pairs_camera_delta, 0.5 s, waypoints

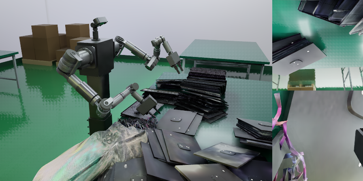R 162 191 1887, 71 66 24, 71 -64 -31, 45. L 360 -160 1950, 49 87 7, 45 -32 83, 80. Camera 905, 0 -94 -34

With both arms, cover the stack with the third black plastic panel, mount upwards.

R: position x=-1 y=+0 z=-1 grip=-1 | L: position x=-10 y=+235 z=-31 rotation rx=+0.0 ry=-0.3 rz=+0.1
